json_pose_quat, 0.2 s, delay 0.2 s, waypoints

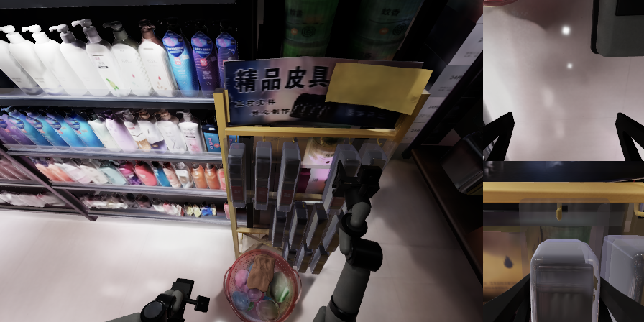R 701 -331 1000, 100 3 7, 3 -100 0, 49. L 349 172 559, 0 -1 -100, -100 3 0, 90. Base. Camera 269 -92 1511, 63 11 -77, 13 -99 -4
{"right": {"position": [0.701, -0.331, 1.000], "rotation": [0.011, -0.682, -0.010, -0.731], "gripper": 0.049}, "left": {"position": [0.349, 0.172, 0.559], "rotation": [0.004, 0.698, -0.716, 0.006], "gripper": 0.090}, "base": [0.000, 0.000, 0.000]}

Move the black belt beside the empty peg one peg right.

{"right": {"position": [0.704, -0.330, 0.995], "rotation": [0.012, -0.678, -0.009, -0.735], "gripper": 0.043}, "base": [0.000, 0.000, -0.001]}
